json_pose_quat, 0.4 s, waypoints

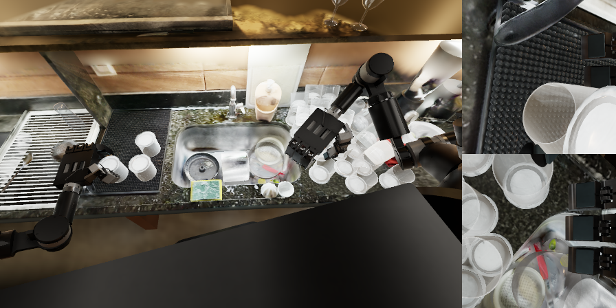R 340 -425 134, 10 -40 -91, -19 -90 38, 33, tips -112 -66 130, -103 -105 130, -78 -122 129, -56 -142 123. L 518 352 61, -1 -14 -99, 83 55 -8, 56, tips -107 55 138, -133 142 133, -94 145 134, -66 157 127. Base. Head -14 57. Camera 40 -17 767, 53 -13 -84, -24 -97 0
{"right": {"position": [0.340, -0.425, 0.134], "rotation": [0.201, 0.973, -0.085, 0.071], "gripper": 0.033, "thumb": [-0.112, -0.066, 0.130], "index": [-0.103, -0.105, 0.130], "middle": [-0.078, -0.122, 0.129], "ring": [-0.056, -0.142, 0.123]}, "left": {"position": [0.518, 0.352, 0.061], "rotation": [0.030, 0.469, 0.880, -0.064], "gripper": 0.056, "thumb": [-0.107, 0.055, 0.138], "index": [-0.133, 0.142, 0.133], "middle": [-0.094, 0.145, 0.134], "ring": [-0.066, 0.157, 0.127]}, "base": [0.000, 0.000, 0.000], "head": [-0.249, 1.000]}

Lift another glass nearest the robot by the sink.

{"right": {"position": [0.335, -0.439, 0.123], "gripper": 0.032, "middle": [-0.079, -0.122, 0.129], "ring": [-0.056, -0.141, 0.123]}, "left": {"position": [0.518, 0.352, 0.062], "rotation": [0.031, 0.469, 0.880, -0.063], "gripper": 0.054, "index": [-0.132, 0.141, 0.134]}, "base": [0.000, 0.000, 0.001], "head": [-0.247, 0.998]}
